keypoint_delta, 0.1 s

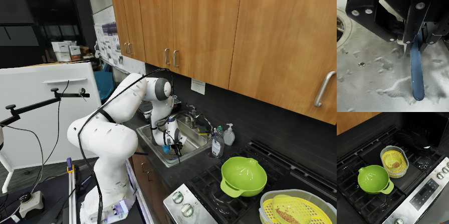R 40 885 937, 15 99 2, 28 -2 -96, 14. Camera 912, -2 46 89, 100 4 0

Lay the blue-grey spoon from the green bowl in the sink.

R499506502493498528507500486
